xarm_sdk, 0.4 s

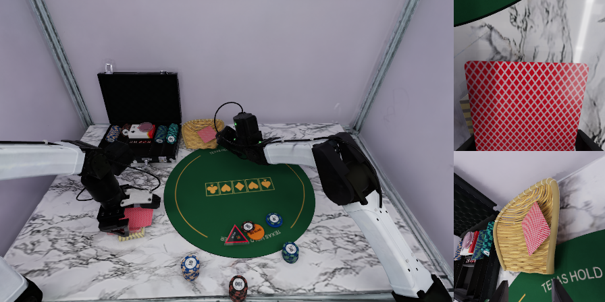R 565 7 78, 77 50 -40, 12 -72 -68, 35. L 242 265 32, 0 -14 -99, -99 -14 2, 77. Camera -160 -6 637, 76 0 -65, 0 -100 1
right.set_servo_cartesian([565.4, 7.2, 77.8, -120.2, -38.1, -37.5])
right.set_gripper_position(316)
left.set_servo_cartesian([241.7, 265.2, 31.7, 178.7, -8.2, -81.8])
left.set_gripper_position(689)

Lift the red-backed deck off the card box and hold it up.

right.set_servo_cartesian([565.4, 7.2, 77.6, -120.2, -38.1, -37.5])
right.set_gripper_position(323)
left.set_servo_cartesian([244.5, 263.9, 32.5, 179.3, -10.1, -83.0])
left.set_gripper_position(697)
